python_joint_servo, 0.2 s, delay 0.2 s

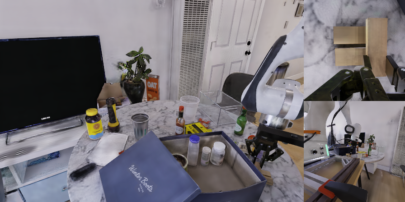R joints 13 20 -26 -153 64 153 -8, 327 -83 46, -3 28 -96, 91 40 9, 25. Camera 254 579 577, 65 -62 -43, -69 -72 0
arm.servo_j([0.230, 0.353, -0.453, -2.662, 1.111, 2.675, -0.144])
arm.gripper.move(0.025)

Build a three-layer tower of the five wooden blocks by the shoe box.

arm.servo_j([0.208, 0.395, -0.428, -2.644, 1.165, 2.672, -0.191])
arm.gripper.move(0.000)
